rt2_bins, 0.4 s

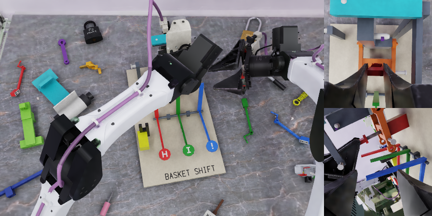R 449 -131 121, 19 91 -36, -33 -29 -90, 60. L 459 -16 142, 75 16 -64, 20 -98 0, 22. Camera 5 6 868, 42 1 -91, 0 -100 -1

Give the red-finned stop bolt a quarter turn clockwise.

0 128 128 128 128 128 128 80 128 128 131 128 128 128 255
